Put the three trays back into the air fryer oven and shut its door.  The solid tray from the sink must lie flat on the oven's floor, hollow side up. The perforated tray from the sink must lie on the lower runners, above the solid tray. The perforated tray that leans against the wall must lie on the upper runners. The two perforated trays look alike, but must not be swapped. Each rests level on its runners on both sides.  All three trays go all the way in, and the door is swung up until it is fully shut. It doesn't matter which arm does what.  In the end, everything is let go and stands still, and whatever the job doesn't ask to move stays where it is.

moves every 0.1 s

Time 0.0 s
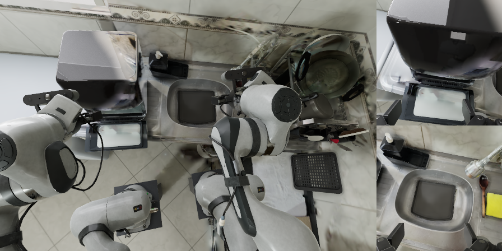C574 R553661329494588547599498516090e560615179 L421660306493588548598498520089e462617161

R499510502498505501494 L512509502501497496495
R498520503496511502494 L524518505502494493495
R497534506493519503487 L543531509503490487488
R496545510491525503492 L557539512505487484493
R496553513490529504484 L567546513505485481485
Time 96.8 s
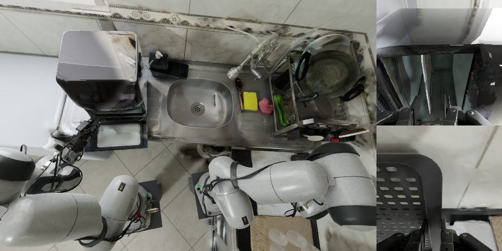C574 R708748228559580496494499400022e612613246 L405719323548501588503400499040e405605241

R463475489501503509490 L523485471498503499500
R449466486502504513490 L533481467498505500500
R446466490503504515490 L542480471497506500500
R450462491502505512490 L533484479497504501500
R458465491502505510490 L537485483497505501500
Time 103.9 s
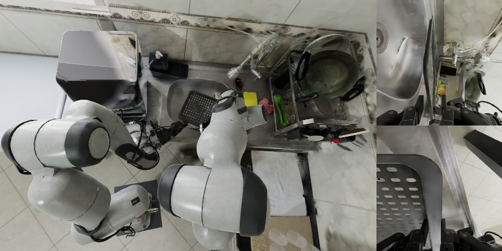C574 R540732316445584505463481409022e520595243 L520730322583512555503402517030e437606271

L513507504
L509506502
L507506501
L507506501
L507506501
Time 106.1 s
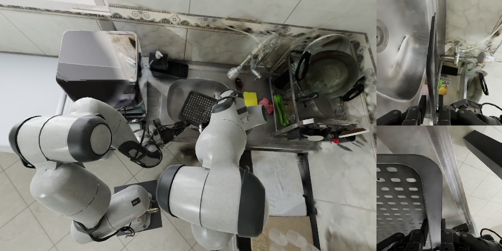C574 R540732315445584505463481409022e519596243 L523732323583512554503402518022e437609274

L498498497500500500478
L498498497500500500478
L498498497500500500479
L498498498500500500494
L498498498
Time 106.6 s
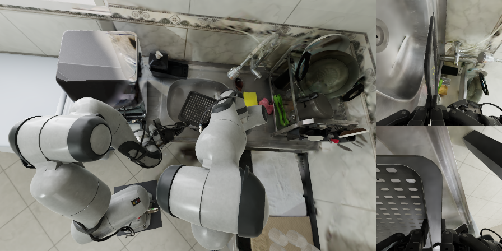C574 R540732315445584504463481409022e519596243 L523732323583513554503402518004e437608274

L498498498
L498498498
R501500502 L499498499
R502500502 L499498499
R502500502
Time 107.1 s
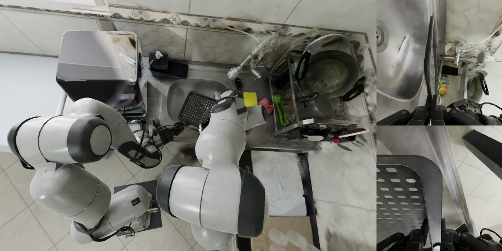C574 R539732315445583504464481409022e519596243 L522732323583513554503402518004e437608274

R502500502
R502500502
R502500502
R502500502
R502500502
R502500502
R502500502
R502500502
R502500502
R502500502
R502500502
R502500502
R502500502
R502500502
R502500502501500500518
R502500502501500500518
R502500502501500500518
R499499500500499501511
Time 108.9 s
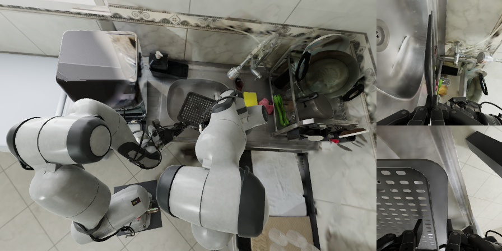C574 R541732316447584506462483409040e519596243 L522732322583513555503402518004e437608273

R495499497 L501500502
R495499497 L502500502
R495499497 L502501502
R495499497 L502501502
R495499497 L502501502
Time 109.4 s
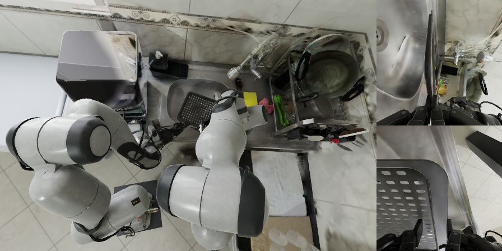C574 R541732316446584506463483409040e520596243 L522731322583513555503402518004e437607273

R495499497 L502501502
R496500497 L502501502
R497501497 L502501503
R498501497 L502501503
R499501497 L502501503
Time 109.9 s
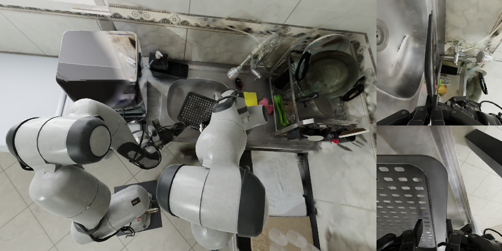C574 R540731316445583506463482409040e520596243 L522731322583512554503402518004e437607273

R499501497 L502501502
R500502498 L502502502
R500502498 L502502501
R500502498 L502502500
R501501498 L502502500
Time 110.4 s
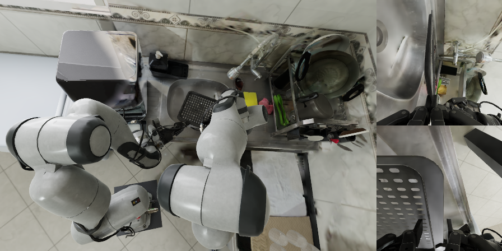C574 R540731316444583505464481409040e520596244 L522731322583512554503402517004e437608273

R501501499 L501503500
L501503500
L500503500
L500503500
L500502501
L499502501
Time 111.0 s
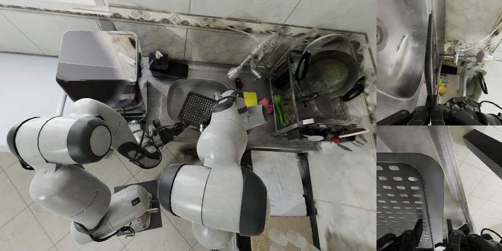C574 R540732315444583505464481409040e520595244 L523731322583512554503402518004e437608273

hold
hold
hold
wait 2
R510488498
R520477496
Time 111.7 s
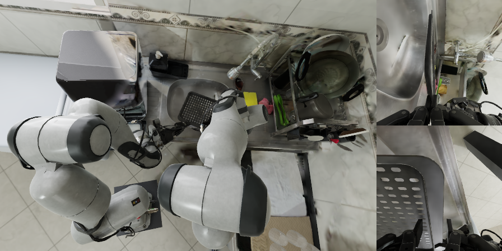C574 R541731315445583504465481408040e520595244 L523732322583512554503402518004e437608274

R536464491
R549454487
R560453481
R564455477
R563462474 L497488494502502501496
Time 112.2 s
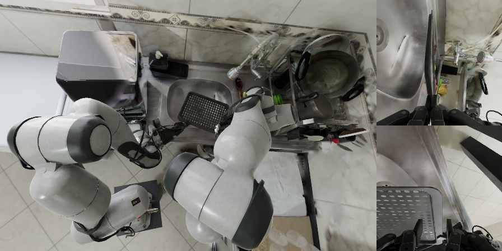C574 R562718310444583504463480409040e522595244 L523732322583512554503402518004e437607273

R560467473 L495476487503504501496
R549474477 L486460475506507501496
R538479482 L477446463507510501496
R519486490 L461444452508511500496
R505491496502498503500 L449449445508511500496
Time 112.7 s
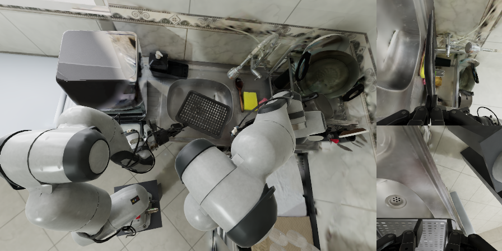C574 R581711302447585505461481410040e525594248 L517721316588508548503401511004e439600262

R496494500501498503500 L439461443507508500496
R493495500501498503500 L434471445506505499496
R494495500501498502500 L433479449505502498496
R494495500501498502500 L435484452504500496496
R495495500 L436487456504497496496
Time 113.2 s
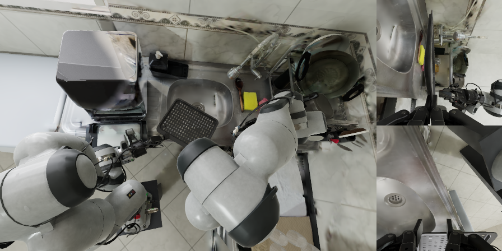C574 R580710302446584505462481409040e526593248 L495714299591506542504400505004e437593246

R497496500 L436490457504496496496
R499498500e500499497 L437491459505494496496
L437492459505493496496
L437493462505492496496
L436494464505491496496
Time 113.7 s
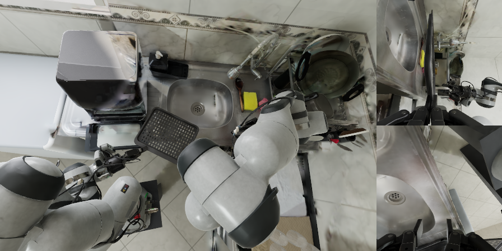C574 R580709302445583505463481409040e526593248 L467713283587504549502400503004e426593236

L434494467505490496496
L433495468504489497496
L432494470504487497496
L431494471504485497496
L430492474504484498496
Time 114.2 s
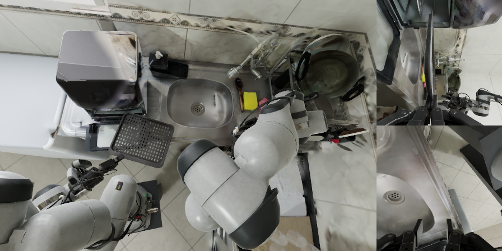C574 R579709302445583505464482409040e526593248 L440712274577502564502400501004e417595228

L430492477503483498496
L435492482503484498496
L440493487502485498496
L452494496502488497496
L461495504503489497496
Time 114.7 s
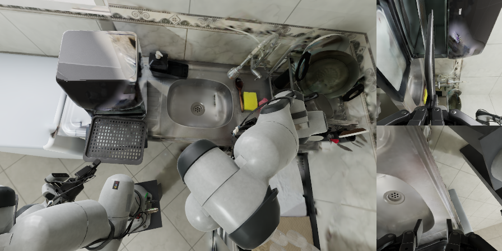C574 R579709302445583505464481409040e526593247 L416710270562502578504400500004e412598223

L477496506503493497496
L489497504502496496496
L497496501502498496496
L499495501502498497496
L499495501502499497496
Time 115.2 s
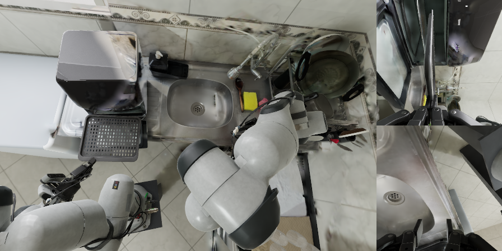C574 R579710302445583505463481409040e526593247 L412711271560501580503400499004e410599223

L499495500502499498496
L499496500
L499498499
hold
hold
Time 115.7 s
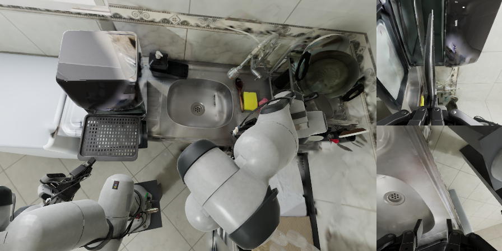C574 R579710302445583505463481409040e526593247 L412709271559499581501400498004e409599223

hold
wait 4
L500499507
L500499514
L501499521501502501496
L503499526501503501496
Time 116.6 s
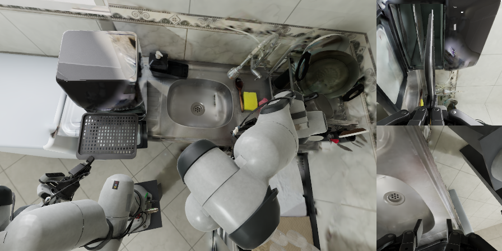C574 R579710302445583505463481409040e526593247 L410709273557498582501400496004e409599223

L504500527500504501496
L504501526499504501496
L502502523499503501496
L501503521498502502496
L501504520498502502496
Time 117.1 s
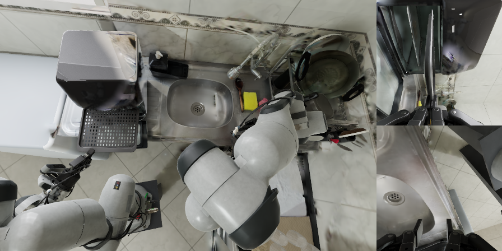C574 R579710302445583505463481409040e526593247 L410708282559496581501400495004e409599226

L501505520498502502496
L501505521498502502496
L501506522498502502496
L500506517497502501496
L498506511497502501496
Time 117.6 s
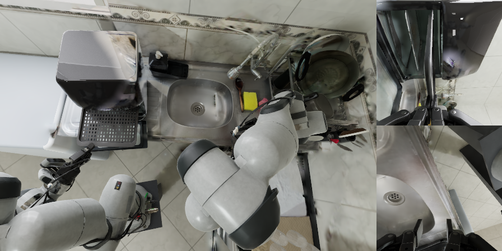C574 R579710302445583505463481409040e526593247 L409708287559496580501400494004e409599228

L495506507497502501496
L494506505
L495506504
L496506504
L499506505498499501496
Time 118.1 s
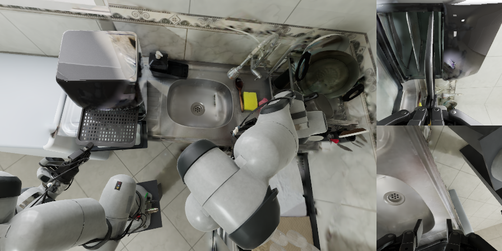C574 R579710302445583505463481409040e526593247 L408708288560497580501400495004e409600229

L502505507498498501496
L504505508498496501496
L506505510498495501496
L508505512498494502496
L508505514498494503496
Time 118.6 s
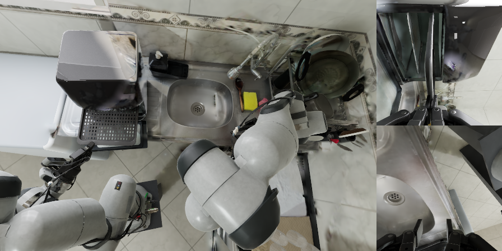C574 R579710302445583505463481409040e526593247 L409708289558496582499400495004e409600229

L509504516498494504496
L509502518498494504496
L509501518499494504496
L510500518499495505496
L508500513498496505496
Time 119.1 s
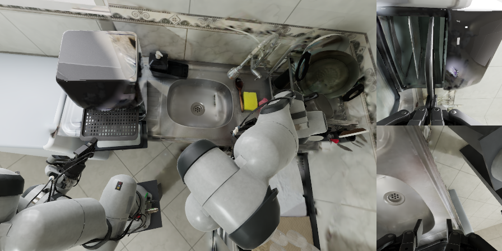C574 R579710302445583505463481409040e526593247 L411709294552495585498400495004e409599230

L507500509498498505496
L506499505498499505496
L505499504498499505496
L505499504498499505496
L505499504498499505496
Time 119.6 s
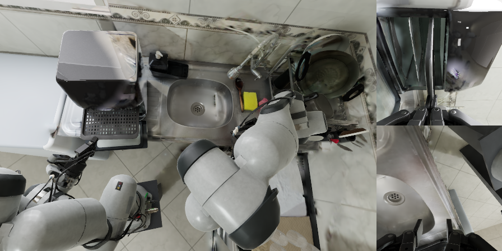C574 R579710302445583505463481409040e526593247 L411710295551496586499400496004e410599230

L505498503499499504496
L505498502
L504498501
L503500500
L502502500
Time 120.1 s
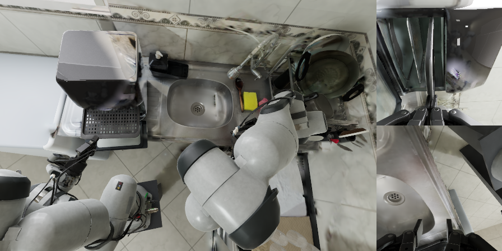C574 R579710302445583505463481409040e526593247 L412709296550499587503400497004e415597229

L501502500
L500502500
L500502500
L500502500
L500502500
L500502500
L500502500
L500502500
L499503507
L499503515
L499503522
L498504525
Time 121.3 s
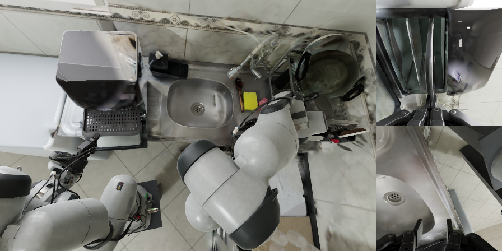C574 R579710302445583505463481409040e526593247 L412709299550498587503400496004e414597231

L498504527
L498504527499500500496
L497503529
L497502531
L497501533
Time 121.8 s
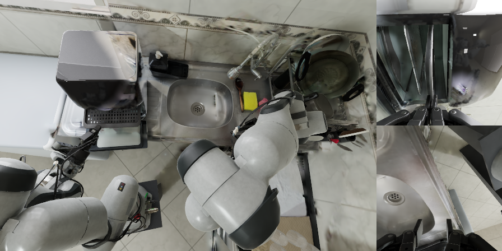C574 R579710302445583505463481409040e526593247 L412710311549499587504400496004e413598236

L496501534
L496501535
L496502535
L496502535
L496502536498501498496
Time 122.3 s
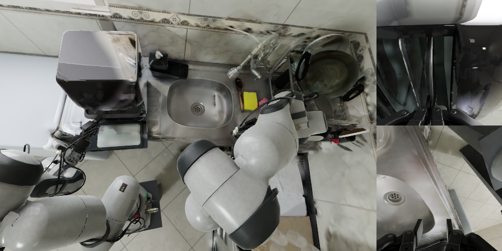C574 R579710302445583505463481409040e526593247 L411711323549499587504400496004e412600241

L496501535498501498496
L496501534
L497500524
L498500514
L499499506
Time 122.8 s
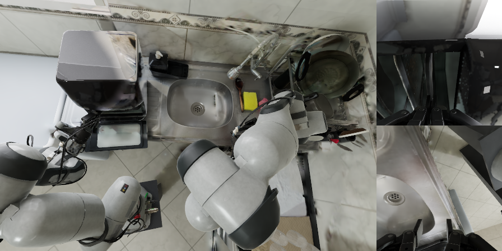C574 R579710302445583505463481409040e526593247 L410712333549499587504400497004e411602245

L499499503
L499499502
L499499502
L500499502
L500499501
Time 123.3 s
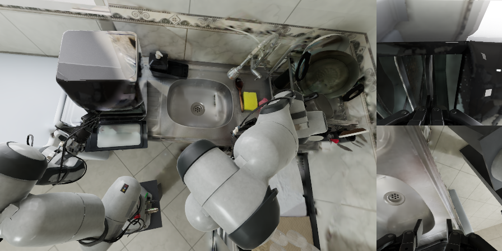C574 R579710302445583505463481409040e526593247 L410712333549499587503400498004e411602245

hold
hold
hold
L500499500500500500530
L500499500500500500530
L500499500500500500530
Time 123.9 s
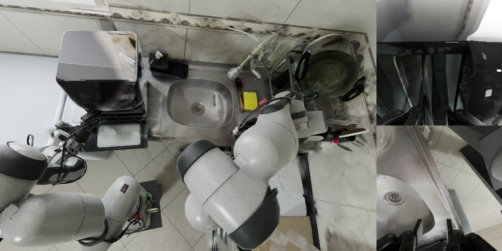C574 R579710302445583505463481409040e526593247 L411712334550499587502400498021e411602245

L499499499500500500518
L497500498500499500506
L497500498
L497500498
L497500498
L497500498
L498500498
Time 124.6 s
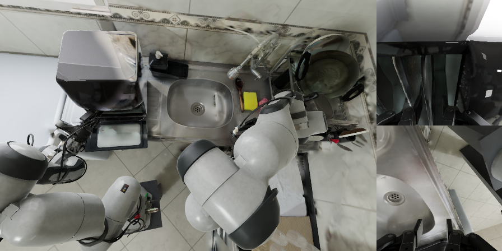C574 R579710302445583505463481409040e526593247 L411712334550499587503400498034e411602245

L498500498
L499499498
L494499488
L489499478
L487499471501500501500
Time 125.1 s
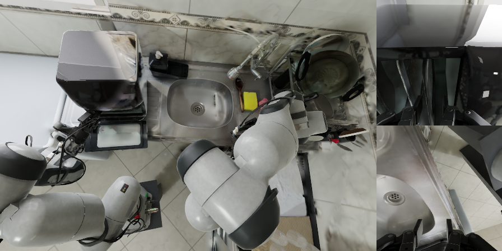C574 R579710302445583505463481409040e526593247 L407712332548499588503400498034e411602244

L488500466501501502500
L498500474505500510494
L508500482509500518494
L519500488514499528487
L524500491517498535492
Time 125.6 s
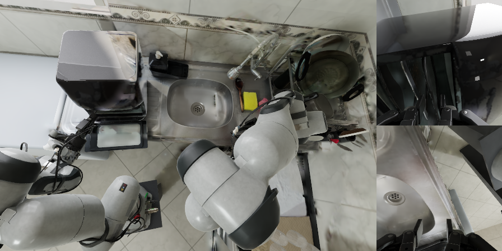C574 R579710302445583505463481409040e526593247 L405712324546499589520403488024e410601241

L524500492519495539490
L523500494520494540500
L523501495520493541500
L523501496520493541500
L522500497518494537500
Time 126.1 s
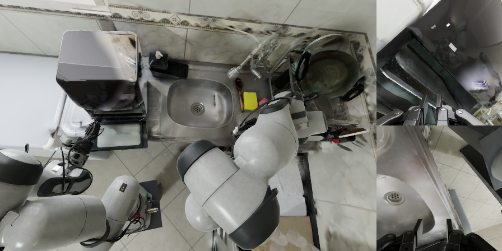C574 R579710302445583505463481409040e526593247 L412713322538497592565430470017e412600240

L520499498516495533500
L517503508511497523482
L514508518507499514482
L512508518504501507483
L510509514502502504500
